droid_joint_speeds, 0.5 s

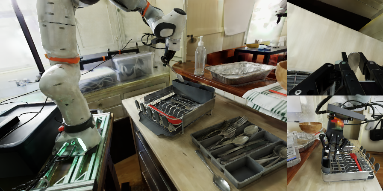R joints 9 13 21 -112 32 129 60, 507 390 271, -12 50 -85, 79 57 22, 20. Camera 283 -563 507, 4 90 -43, 99 -10 -11

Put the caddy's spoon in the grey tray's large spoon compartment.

[0.00, -0.02, 0.00, 0.00, 0.00, -0.02, 0.01, 1.00]
